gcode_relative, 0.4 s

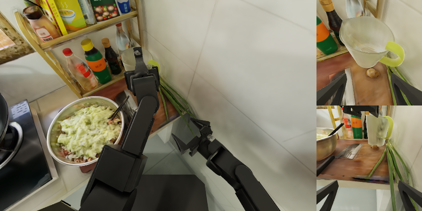R 418 -72 103, 75 63 -18, 64 -77 -1, 99. L 608 91 191, 81 17 -57, 21 -98 1, 74. Base. Camera 219 24 613, 50 0 -86, 0 -100 0

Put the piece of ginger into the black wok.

T1 G91 G1 X0.0 Y0.0 Z0.0 A0.0 B0.0 C0.0 S99.1
T2 G91 G1 X10.5 Y-20.9 Z-69.9 A-0.6 B2.6 C-0.4 S73.9
